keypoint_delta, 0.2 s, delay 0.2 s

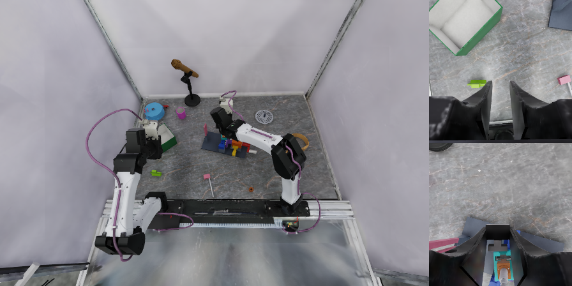R 7 805 596, -4 52 85, 100 8 0, 30. L -289 736 393, 7 70 71, 99 1 -11, 22. Camera 971, -4 87 50, 100 5 0

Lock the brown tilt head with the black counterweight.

R502504497529505499469500499 L500500500505500499496500501
